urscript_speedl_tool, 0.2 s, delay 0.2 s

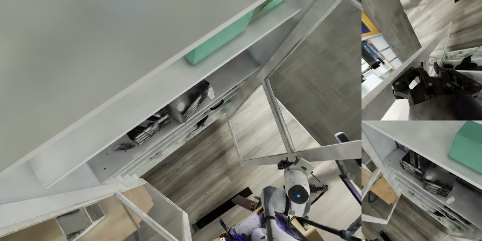R 594 1074 58, 43 80 43, -87 50 -6, 39. Camera 1124, 0 97 24, 100 0 0

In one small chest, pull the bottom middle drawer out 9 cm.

speedl(in_tool([0.000, -0.001, 0.002, -0.01, 0.00, 0.01]), a=5)
rq_move(138)
